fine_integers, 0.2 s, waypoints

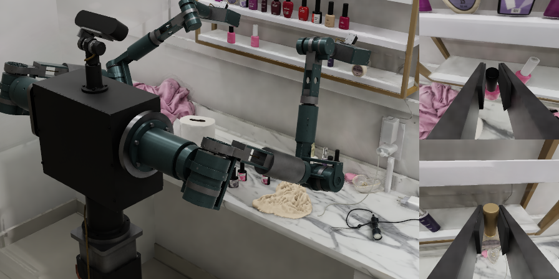R 769 -341 473, 96 -8 -28, -9 -100 -1, 15. L 770 167 477, 90 13 -41, 15 -99 1, 14. Base. Head 0 37. Camera -889 -1242 1061, 67 61 -43, 67 -74 0
76944,-34102,47305,24797,-1204,18519,1491,77022,16746,47748,-25667,-1957,-16656,1448,0,0,0,3,6500

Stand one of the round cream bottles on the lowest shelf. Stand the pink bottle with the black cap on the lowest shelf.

77932,-34017,47138,24797,-1204,18519,0,77906,16715,47645,-25661,-1962,-16672,0,-5,1,-2,0,6485
